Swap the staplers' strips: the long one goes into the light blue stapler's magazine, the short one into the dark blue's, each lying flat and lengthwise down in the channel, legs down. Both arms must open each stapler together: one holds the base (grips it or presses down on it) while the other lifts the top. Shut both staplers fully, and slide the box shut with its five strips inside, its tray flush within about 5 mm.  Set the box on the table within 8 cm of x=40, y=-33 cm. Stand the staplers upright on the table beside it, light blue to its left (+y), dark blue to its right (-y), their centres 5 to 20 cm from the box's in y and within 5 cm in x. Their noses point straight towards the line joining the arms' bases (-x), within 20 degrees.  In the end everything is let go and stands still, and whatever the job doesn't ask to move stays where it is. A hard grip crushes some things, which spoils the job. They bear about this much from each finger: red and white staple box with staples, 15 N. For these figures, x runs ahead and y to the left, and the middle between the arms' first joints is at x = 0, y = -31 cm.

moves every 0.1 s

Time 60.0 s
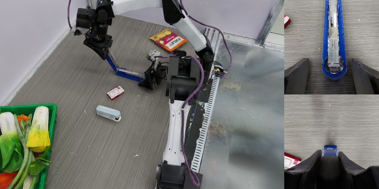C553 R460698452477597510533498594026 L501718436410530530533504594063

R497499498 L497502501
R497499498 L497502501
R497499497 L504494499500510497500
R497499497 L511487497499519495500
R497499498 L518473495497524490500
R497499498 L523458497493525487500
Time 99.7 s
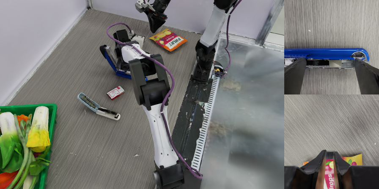C553 R513688484453581465443502582011 L495713442517581557595501469070

L501501497499500500483
L501502497499500500488
L501502497499500500481
L501502497499500499488
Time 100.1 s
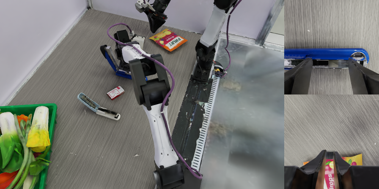C553 R513688484453581465443502582011 L495714442518581556595501469050

L500501497499500499481
L497499498500500500488
L497500499500500500481
L497500499500500500488
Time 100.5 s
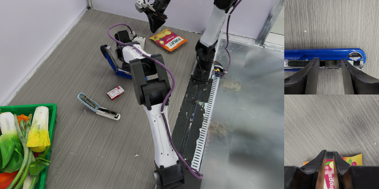C553 R513688484453581465443502582011 L496714442519581556595500469032

L497500499500500500492
L497500499
L497493501501500501500
L496485503502500501500
L496478505504500502500
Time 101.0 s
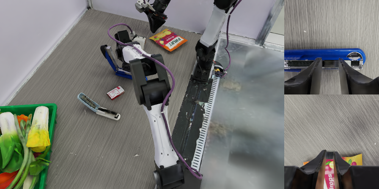C553 R513688484453581465443502582011 L496714442519581556595500468024

L495471507505500502500
L495472506505500502500
L495475506505499502500
L495476507505500501500
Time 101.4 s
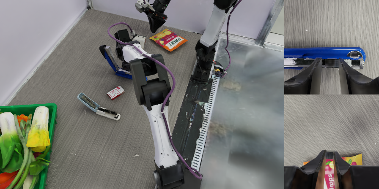C553 R513688484453581465443502582011 L496713442518581556595501469024

L496476507505500501500
L495476507505500501500
L496476507505500501500
L497477508506500501500
L498478509506500501500
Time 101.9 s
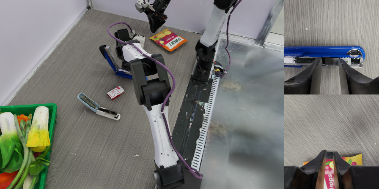C553 R513688484453581465443502582011 L496712441518582555595500469024

L498480509506501501500
L498482508505501501500
L499489505504500500500
L500497501
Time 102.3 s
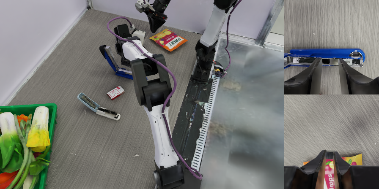C553 R513688484453581465443502582011 L495706444516579560595504469024

L501503499
L501506499
L501507499
L501507499
L501506499
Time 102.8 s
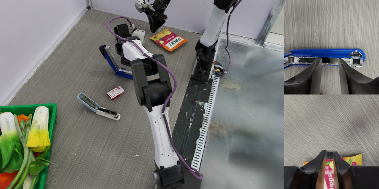C553 R513688484453581465443502582011 L495706444516578560595504469024

L502506499
L501504500
L501503501
L501502500
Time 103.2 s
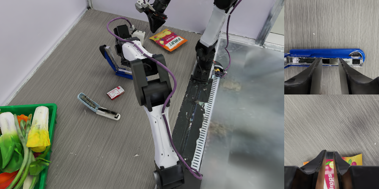C553 R513688484453581465443502582011 L495706443517578560595503469024

L501502500
L500502500
L500502500
L500502500
L503506497498500498520
L506510495496499496520
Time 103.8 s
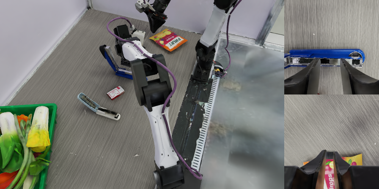C553 R513688484453581465443502582011 L495706444517578560595503469029

L508515492495499494530
L509519490494499493516
L508522490493499494511
L506522492493499495500
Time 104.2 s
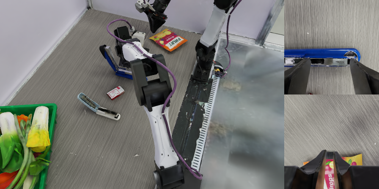C553 R513688484453581465443502582011 L497708442520578559595499469059

L504522493494499496500
L503524493494499497500
L503526492493499497500
L503527492493499497500
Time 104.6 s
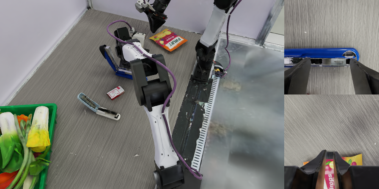C553 R513688484453581465443502582011 L497709442521579558595497470059

L502524494494499497500
L502522494495499498500
L502519495495499498500
L502518495495500498500
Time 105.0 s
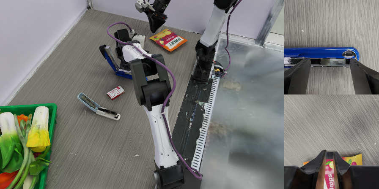C553 R513688484453581465443502582011 L498711441521580557595496470059

L501516496496500498495
L501516496496500498495
L501514497496500499490
L500509497497500499490
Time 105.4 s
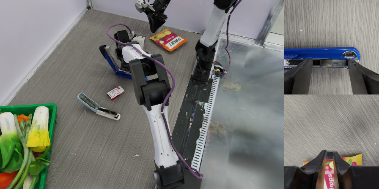C553 R513688484453581465443502582011 L497713441522580556595495470050

L501508497497500499490
L502508497497500499490
L503508496497500499490
L503508496497500499490
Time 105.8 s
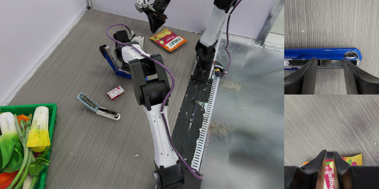C553 R513688484453581465443502582011 L497713441522580556595495470036

L503508496497500500490
L502507495497500500490
L502507495497500500490
L501507495497500500490
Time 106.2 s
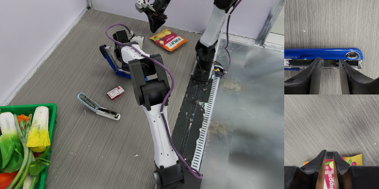C553 R513688484453581465443502582011 L496713442521579557595495471024

L502507494497500500490
L502507494497500500490
L502507494497500500490
L503507494496500500492
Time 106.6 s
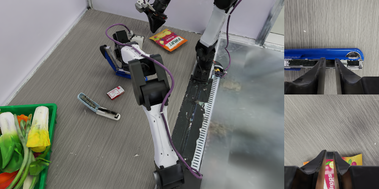C553 R513688484453581465443502582011 L496713442521579557595496471011

L503507494496500499493
L503507494496500499495
L502507494496500500495
L502507494496500500500
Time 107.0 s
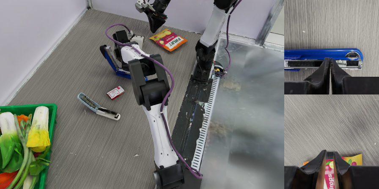C553 R513688484453581465443502582011 L497713442522579557595495470000

L502507494497500500500
L502506494497500500500
L502506494497500500500
L501503495
L501499497498500501500
L501494499
L500490501499500501500
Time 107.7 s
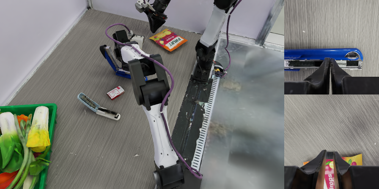C553 R513688484453581465443502582011 L497713442522580556595494470000

L500481502502500501500
L500472503504500502500
L500472503505500502500
L500473503505500502500
L500473503505500502500
L500473503505500502500
L500473503505500502500
L500473503505500502500
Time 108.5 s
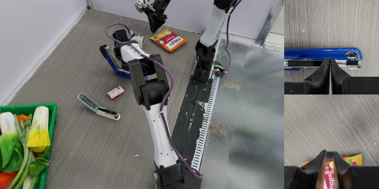C553 R513688484453581465443502582011 L497713441523580555595493471000

L500473503505500502500
L499474505505499502500
L498476508506500503500
L498482508506500503500
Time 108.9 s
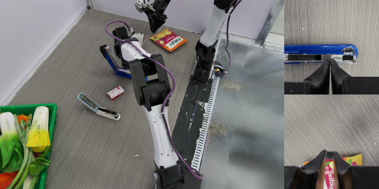C553 R513688484453581465443502582011 L497708441522580556595494471000

L498490508504500502500
L497496507503500502500
L497499506
L497501505
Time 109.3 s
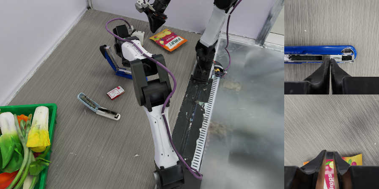C553 R513688484453581465443502582011 L497706441522579558595495470000

L497501505
L498501504
L499502502
L499502501
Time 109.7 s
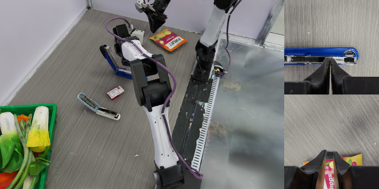C553 R513688484453581465443502582011 L497705443521578559596497471000

L500503500
L500504499
L500504499
L500504499
L500504499
L501503499
L500503499
L500506498498500499517
L501508498498500499517
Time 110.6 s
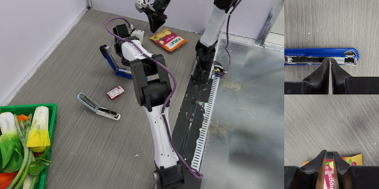C553 R513688484453581465443502582011 L496705443521578559596497471001

L501511497497500499531
L501513496497500499518
L501516496496500499529
L501518495496500499518
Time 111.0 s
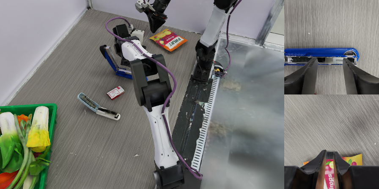C553 R513688484453581465443502582011 L496705443521578559596497471043

L502521494495500498521
L502523494495500498510
L502525493495500498507
L502526493494500498500
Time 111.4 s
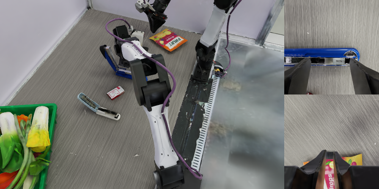C553 R513688484453581465443502582011 L497707443521578559596497471058

L502524493495500498500
L502525492494500498500
L502524492495500498500
L502525491495500498500
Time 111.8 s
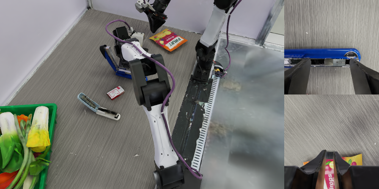C553 R513688484453581465443502582011 L497709443521579558596496471058

L503526491495500498500
L503525490494500498500
L503523491494500498500
L502521491495500498500
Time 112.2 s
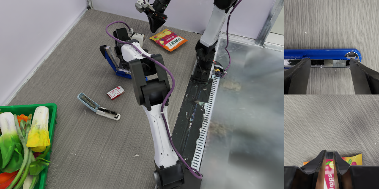C553 R513688484453581465443502582011 L497711442521579557596496471058

L502519491495500499500
L502518491495500499500
L502518491495500499500
L502517492496500499500
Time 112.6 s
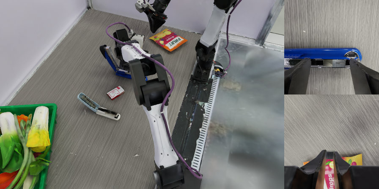C553 R513688484453581465443502582011 L497712442521580556596495471058

L502514494496500499500
L501509496
L502509494497500499500
L502509494497500499500
L502509494497500499500
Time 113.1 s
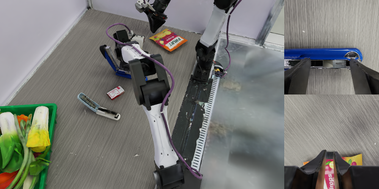C553 R513688484453581465443502582011 L497713442521580557596495471058

L502509494497500499500
L502509494497500499500
L501493499500500500500
L500478504504500501500
L500478503504500501500
L500479503504500501500
L500479503503500501500
L500479503503500501500
L500479503504500501500
L500479503504500501500
L500480503503500501500
L500480503503500501500
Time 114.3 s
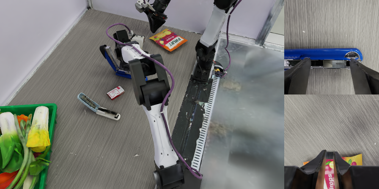C553 R513688484453581465443502582011 L497713442521580556596495471058

L500481503504500501500
L499481505504500501500
L499485506504500501500
L499492505
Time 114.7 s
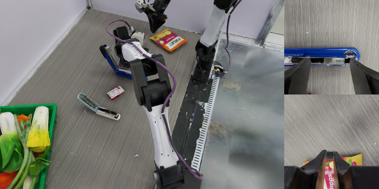C553 R513688484453581465443502582011 L497707443520578559596497471058

L499500502
L500504500
L500505500
L500504500
L500504500
L500504500
L500504500
L500504500
L500504500
L500504500
L500504500
L500504500
L500504500
L500504500
L500504500
L500509496498500499500
L501513493496500498500
L501513493496500498500
L501516492495499498500
L501520491494499498500
L501520491494499498500
L501522490494500498500
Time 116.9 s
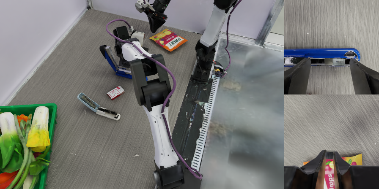C553 R513688484453581465443502582011 L497708443520578559596497471058

L501522490494500498500
L501522490494500498500
L502523490494499498500
L502523489494499498500
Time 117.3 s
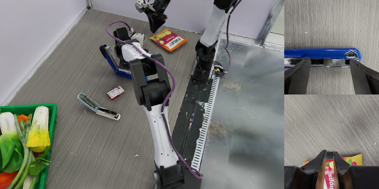C553 R513688484453581465443502582011 L497710442521579557596496471058

L501522489495499498500
L501519492496500498500
L500516494497500499500
L499514495497500499500
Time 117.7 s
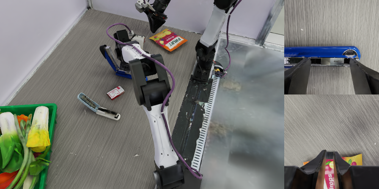C553 R513688484453581465443502582011 L497712441521580556596495471058

L500513495497499499500
L500512495497499499500
L500512495497499499500
L500511495
L500510495
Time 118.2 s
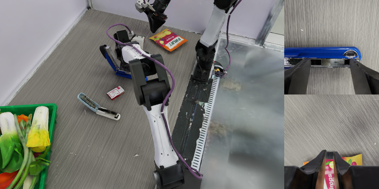C553 R513688484453581465443502582011 L497713441521580556596495471058

L500510495497500499500
L501510494497500499500
L501509494497500499500
L502509494497500499480
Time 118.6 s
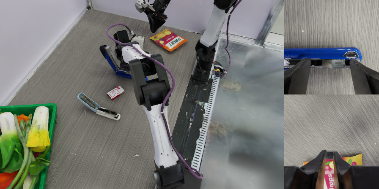C553 R513688484453581465443502582011 L497713442521579557596496471056

L502509494496500499480
L503509493496500498485
L504509492495500498500
L504508492495500498500
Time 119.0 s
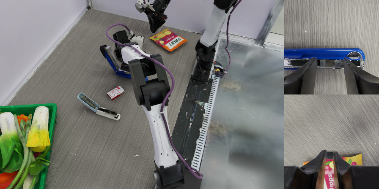C553 R513688484453581465443502582011 L496713442520579558596497471039

L504508492495500498500
L504508492495500498500
L504508492495500498500
L504508492495500498500
L504508492495500498500
L504508492495500498500
L504508492495500498500
L504508492495500498500
L504508492495500498500
L504508492495500498500
L504508492495500498495
L504508492495500498495
L504508492495500498492
L505508491495500498492
